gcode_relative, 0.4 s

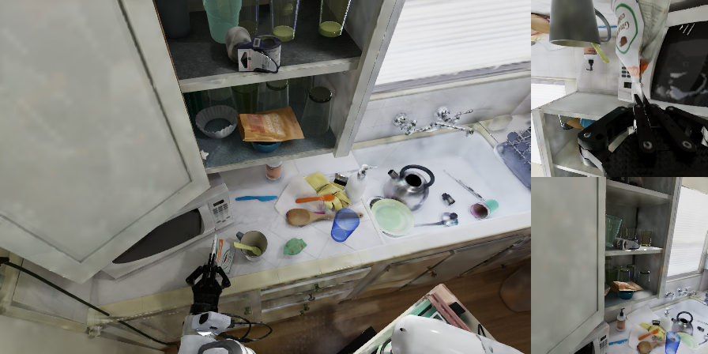R 508 302 193, 83 -55 -11, 55 83 -1, 4. Camera 171 317 1046, 49 -30 -82, -52 -86 0

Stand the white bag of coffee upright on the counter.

G91 G1 X-0.4 Y0.6 Z-14.0 A-0.1 B-0.2 C0.0 S0.0
